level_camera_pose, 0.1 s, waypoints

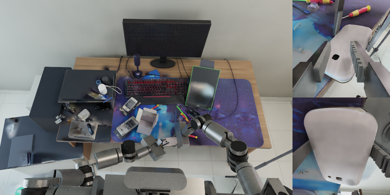R 169 1386 447, -28 96 -1, 8 1 -100, 62. L 109 1354 433, 73 48 48, 57 -6 -82, 22. Camera 1402, -1 87 49, 100 1 0
R542847362472596499508501400062 L527839358573548548557494418022

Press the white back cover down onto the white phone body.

R542847361472596499508501400059 L528839358573549548557496418020
